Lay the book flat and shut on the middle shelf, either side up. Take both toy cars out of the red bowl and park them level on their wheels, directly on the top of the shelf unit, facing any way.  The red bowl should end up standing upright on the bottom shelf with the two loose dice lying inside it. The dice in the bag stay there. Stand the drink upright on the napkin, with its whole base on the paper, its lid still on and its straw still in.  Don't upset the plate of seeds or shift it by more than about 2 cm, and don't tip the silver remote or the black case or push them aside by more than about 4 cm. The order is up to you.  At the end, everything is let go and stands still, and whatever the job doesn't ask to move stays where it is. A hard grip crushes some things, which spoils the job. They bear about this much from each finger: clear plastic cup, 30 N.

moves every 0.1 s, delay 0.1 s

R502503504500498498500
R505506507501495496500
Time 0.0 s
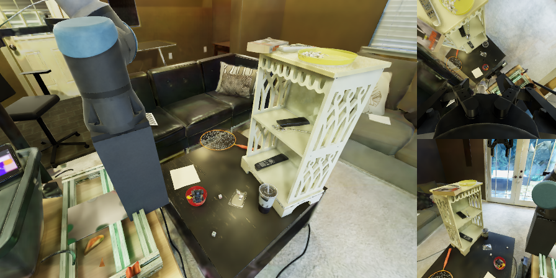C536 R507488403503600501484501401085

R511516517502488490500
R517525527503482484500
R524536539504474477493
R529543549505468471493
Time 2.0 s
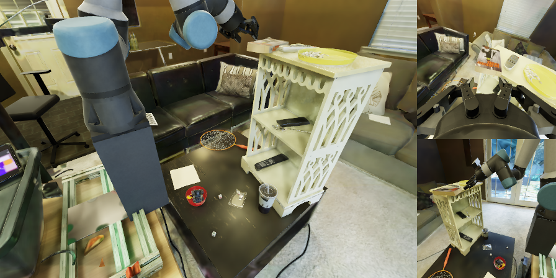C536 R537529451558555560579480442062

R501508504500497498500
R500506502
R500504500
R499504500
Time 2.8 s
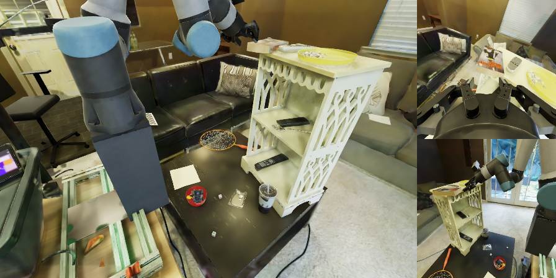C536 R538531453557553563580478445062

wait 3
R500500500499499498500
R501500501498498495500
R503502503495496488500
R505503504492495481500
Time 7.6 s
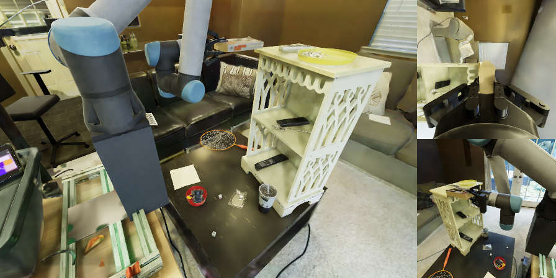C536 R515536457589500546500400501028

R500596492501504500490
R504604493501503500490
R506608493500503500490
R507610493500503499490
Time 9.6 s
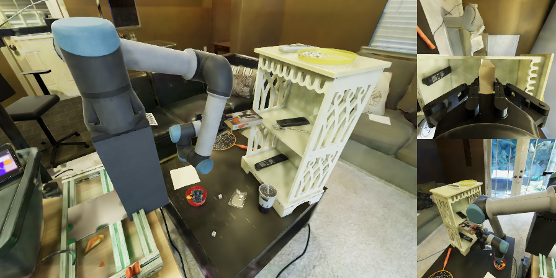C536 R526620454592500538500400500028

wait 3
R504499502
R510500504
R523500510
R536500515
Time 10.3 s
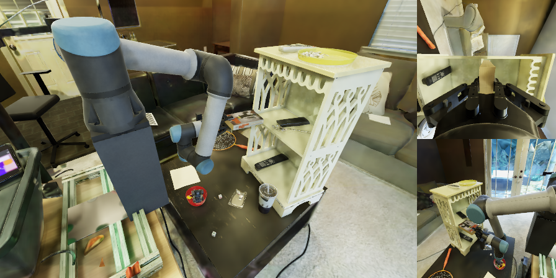C536 R527621454592501538501400500028

R548500520
R557498523
R561497525
R563495526
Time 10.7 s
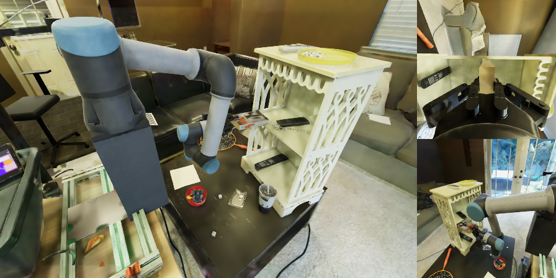C536 R536623457592502538501400501028

R557495524
R552495522
R544495519
R539496517
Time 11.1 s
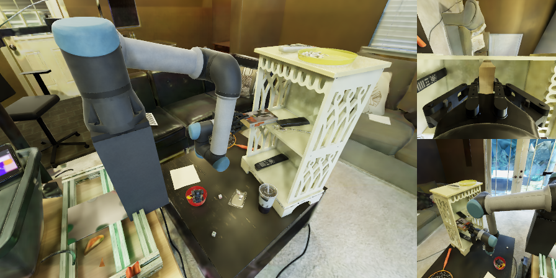C536 R549624462592502538501400501028

R532496514
R528497512
R520497509
R514497506
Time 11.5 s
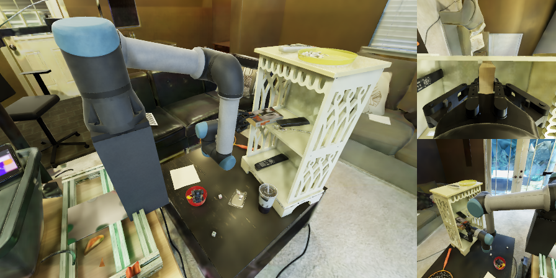C536 R556624466592501538501400500028

R509497504
R506497503
R504497502
R503497502
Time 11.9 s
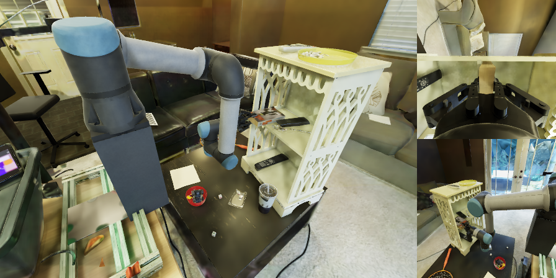C536 R559624466592501538500400500028

R503497502
R503497502
R502497501500500500520
R502497501500500500520
R502497501500500500520
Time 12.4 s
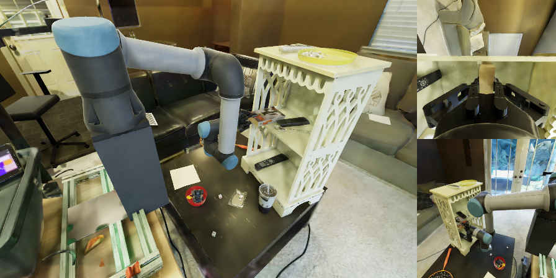C536 R559624467592501538500400500028

R502497501500500500520
R497496498500500499517
R492495495
R481494489
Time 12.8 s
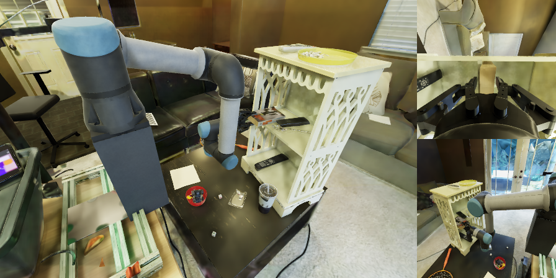C536 R559624466592501538501400501048

R472493483
R472488483
R474484485
R486477491
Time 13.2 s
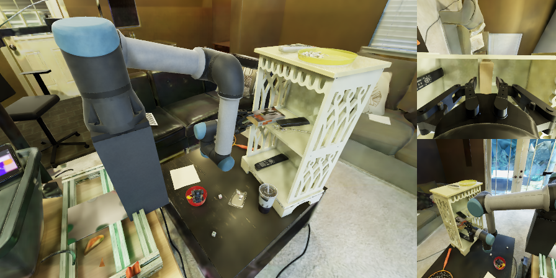C536 R553623463592501538500400501048

R497470497
R513474505
R526479511
R535485515
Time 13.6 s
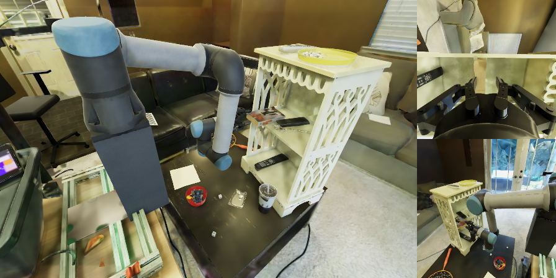C536 R551619461592501538501400501048

R541490517
R537492516
R532493514
R523493510
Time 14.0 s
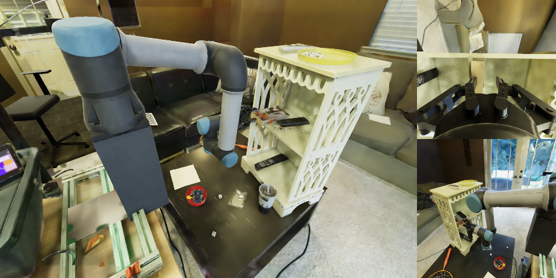C536 R559617464592501538501400501048

R515493507
R510493505
R506493503
R504493502
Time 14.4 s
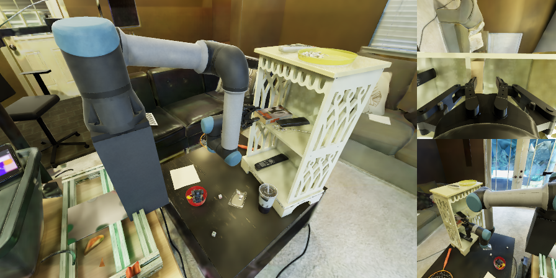C536 R563617466592501538501400501048

R502495501
R501497501
hold
hold
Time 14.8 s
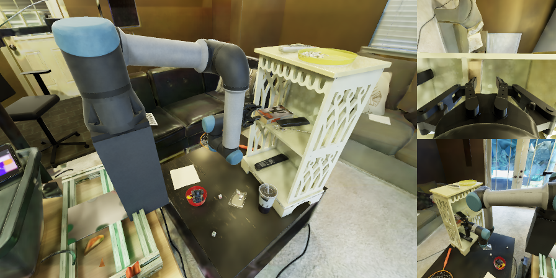C536 R564616467592500538500400500048

hold
R498501499
R498501499
R498501499
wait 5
R494502498
R488502495
R470503488500501501507
R454505482500501501507
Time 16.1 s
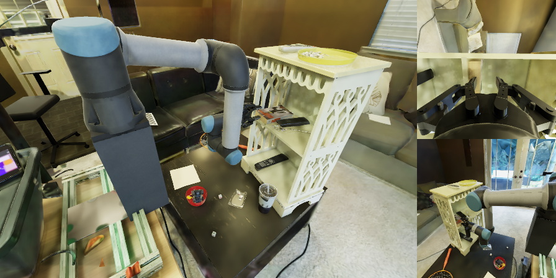C536 R563615466592500538499400500048

R439510476502505504511
R428515472503508506511
R430523474506517513506
R435529476508525518505
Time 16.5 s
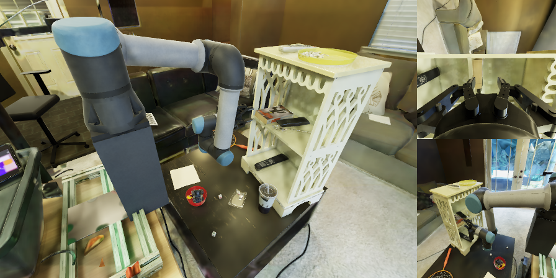C536 R551616462594501535501400499057

R442534480510532523500
R448536483511537526500
R454532487511537525500
R459528489510535523500
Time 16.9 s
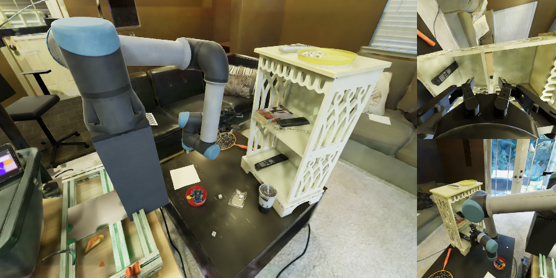C536 R537625457598518513519403488060

R464523491509532520500
R467520493508530518500
R470519493508528517500
R471518494508528517500
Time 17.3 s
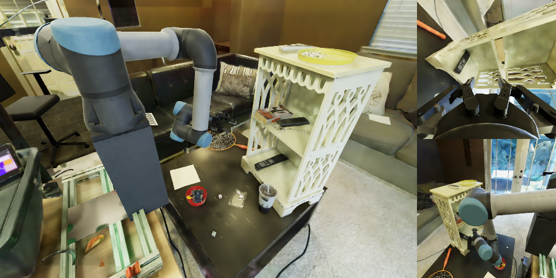C536 R528632454592536488532409473060

R471519494508528517500
R470520493509529518500
R467523493509532520500
R464525492510534522500
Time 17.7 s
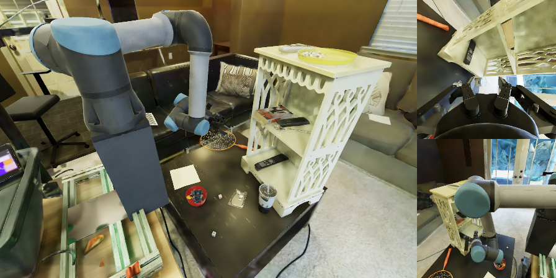C536 R521637453581551471538417459060

R458529491512539526500
R453532490513544529500
R450536487516549529500
R448540485517553528500
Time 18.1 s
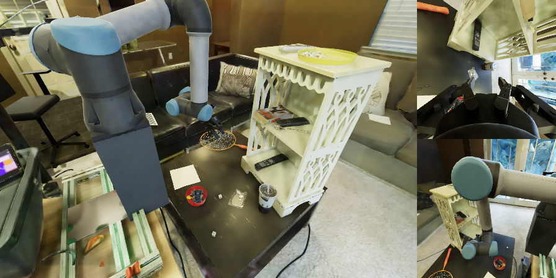C536 R512645451557569456539430440060

R452545480519556522500
R456549476520559515500
R463553472520560507500
R468558468519561501500
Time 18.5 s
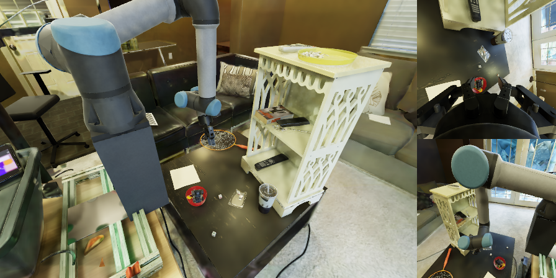C536 R500655446520585451518447417060

R469562463517562497506
R470565459516562494506
R471567458516562493512
R471567457516562493512
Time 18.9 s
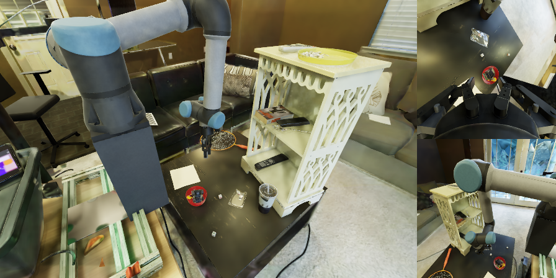C536 R493669439498592461473462412062

R471566457515561493507
R471565458515561493506
R473560461514556494500
R474555463513552494500
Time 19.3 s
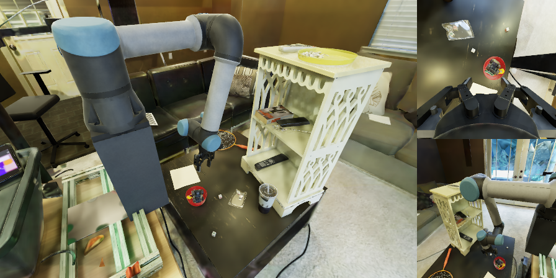C536 R488684429489597477430476433072

R477547469511544495500
R480540473509537496500
R484531480507528497500
R487524484505520498500
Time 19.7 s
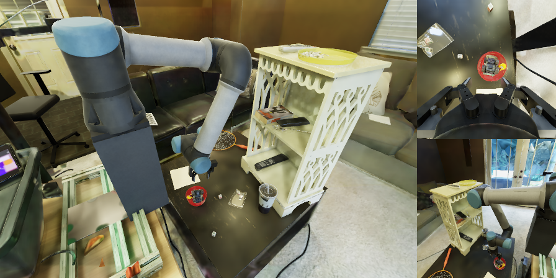C536 R484696422488599492408486462072

R490516489503513499500
R492511493502508500500
R493507495501504501500
R494505496
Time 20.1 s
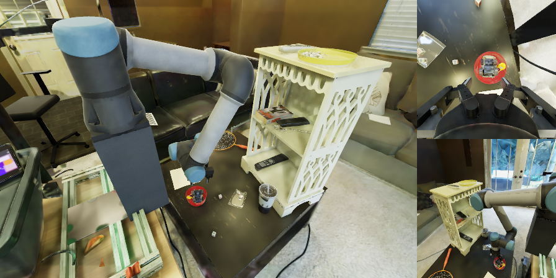C536 R482699420489599497404488474072

R494504497
R495504497
R495503498
R497503498
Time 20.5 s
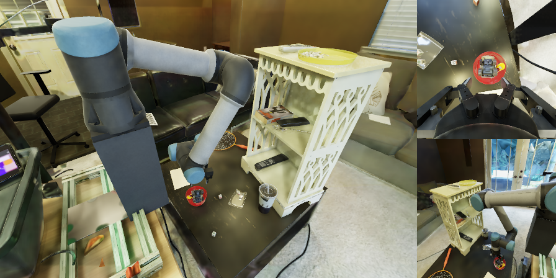C536 R481700419488599497404488475072

R498501499
hold
hold
hold
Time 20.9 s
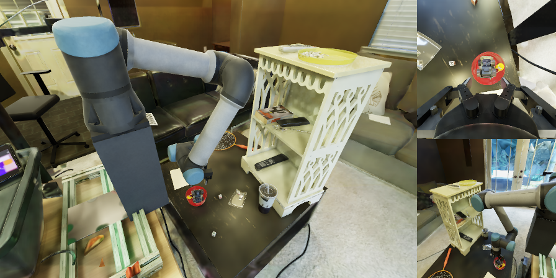C536 R481701419488599497404487475072

hold
R500505499
R499510498
R498519497
R496527495500501499500
R496530495
R496530495
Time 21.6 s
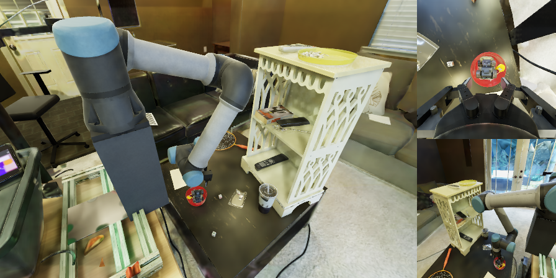C536 R480704418488599497404487475072

R496528496
R497527497
R497524498
R498521499
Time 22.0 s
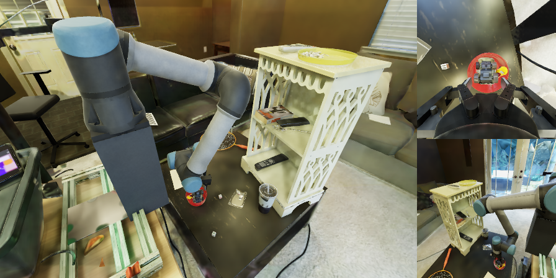C536 R479711417488599498404488476072

R498515499
R499509499
R499505499
R499503500
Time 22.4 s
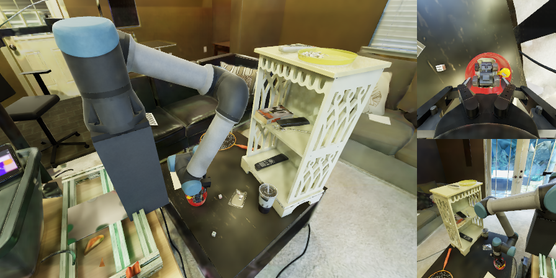C536 R479715417488599498404488476072

hold
hold
R500500500499500500460
R500500500499500500460
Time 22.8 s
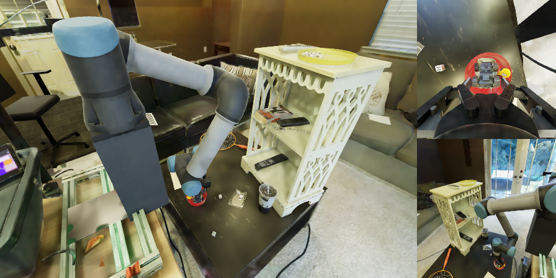C536 R479716417488599498404488476072

R500500500500500500460
hold
R501499500500500500460
R501499500500500500460
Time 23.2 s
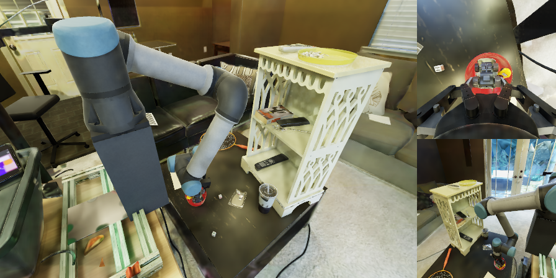C536 R478716417488599497404488476062

R501494500500500500460
R501488500
R501477500
R504467501
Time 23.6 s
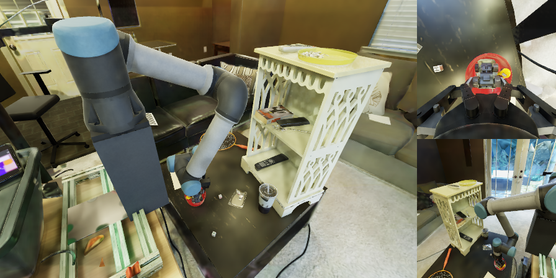C536 R477715416488599497404487476062

R506453502
R507441503
R511428507501496499490
R515418510501492498490
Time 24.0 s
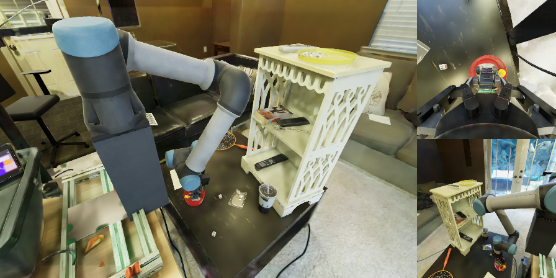C536 R477706416487599496404487476062

R523405518501485497490
R529394524501478496490
R534385529501473495490
R537379532501469495490
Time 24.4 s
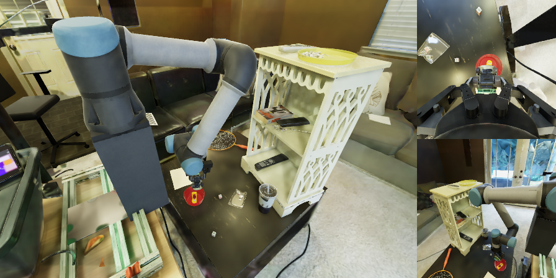C536 R481685419489599496407488466062

R538375533501468495490
R538374534501467494490
R537373534501466494490
R537373534501466494490
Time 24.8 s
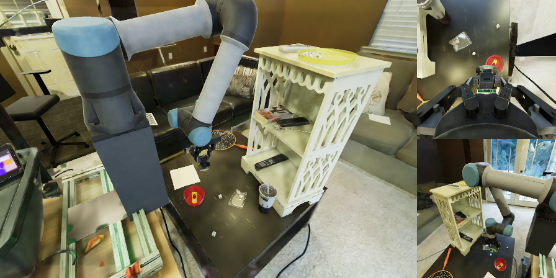C536 R490657427494600494418492443062

R536373534501466494490
R536372534501466495490
R536372533501466495490
R536372533501466495490
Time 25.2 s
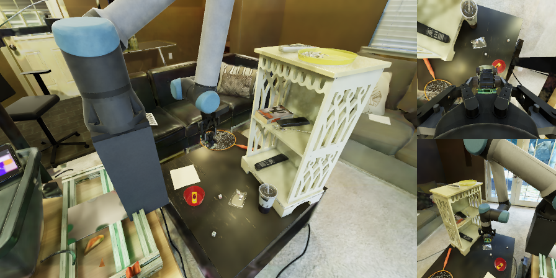C536 R499627435500600494437495422062

R536372533501466495490
R536372533501466494490
R538373534502466494490
R540373535502465494490
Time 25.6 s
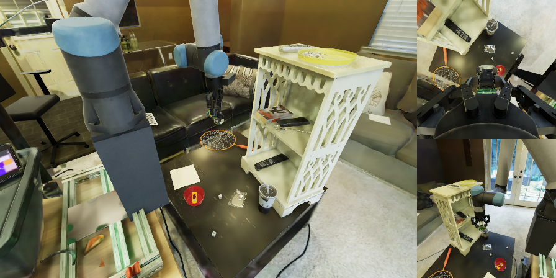C536 R507598443505600495461497408062

R545375536502464494490
R549377537501463494490
R555386538501463494490
R559394538501463494490
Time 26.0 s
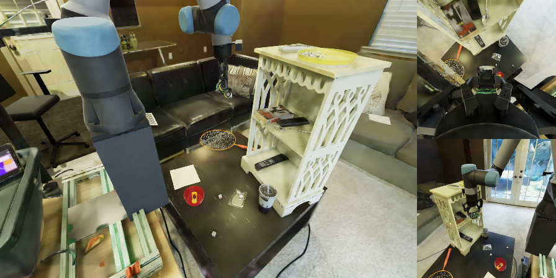C536 R518570451510600498490499401062

R559409535502465494490
R558420533502468495490
R551435528502473495490
R545445524501477496490
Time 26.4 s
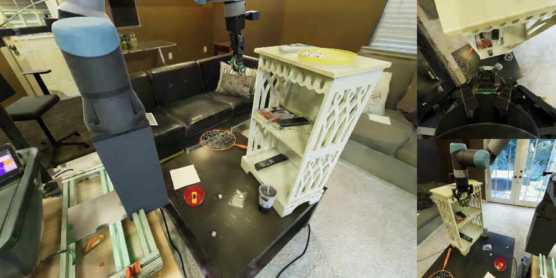C536 R531548460513599502519500402062

R535458518501483496490
R526467513501487497490
R517478508501492498490
R510486504501495499490
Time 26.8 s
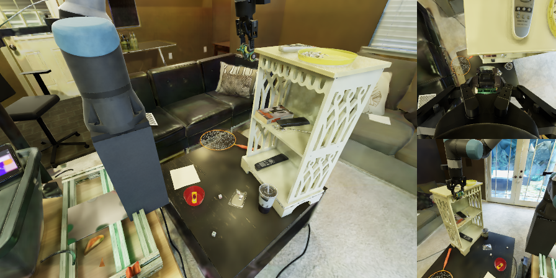C536 R540538465515599505535500406062

R506492502
R504495501
R502496501
R502497500
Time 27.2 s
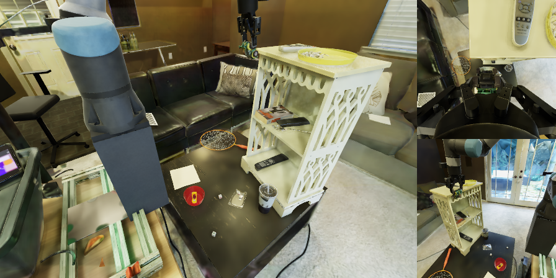C536 R542536466515599506538500407062

R501497500
R501498500
R501498500
R500498500
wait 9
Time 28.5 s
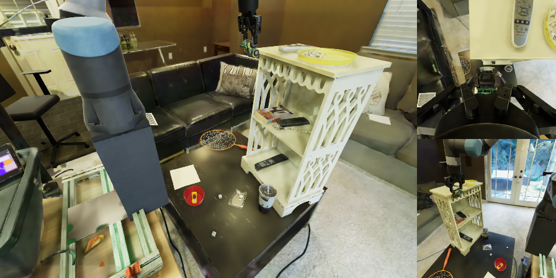C536 R542535466516599507538500407062

R505501502
R511502504
R524502509
R535504513
R542507516
R546508517
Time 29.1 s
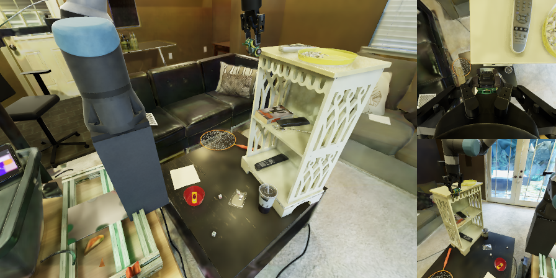C536 R547534468517598507538500407062

R546509518
R546510518
R545511517
R544512517
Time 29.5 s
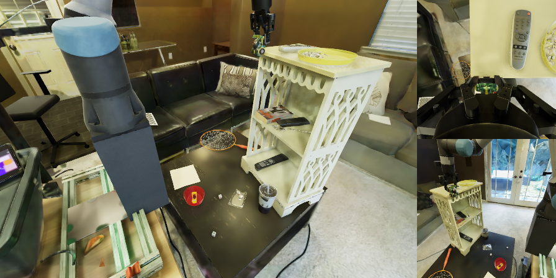C536 R557534472517598507538500407062

R544512517
R544512517
R544512517
R543512517
